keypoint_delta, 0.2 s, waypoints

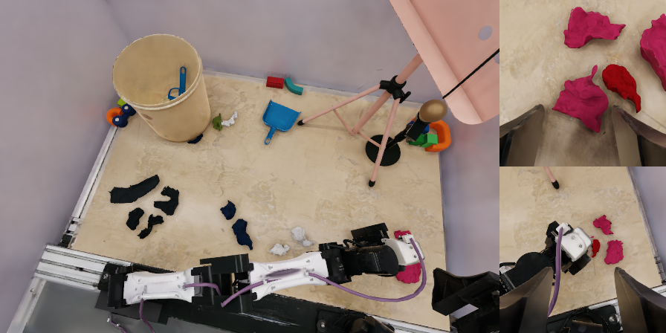R 351 436 -54, 36 58 73, 90 0 -44, 59. L 365 725 12, 84 49 24, 27 2 -96, 66. Camera 751, 0 94 33, 100 0 0

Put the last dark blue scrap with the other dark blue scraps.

R499501500498499502505499496 L450441526499504551461492545
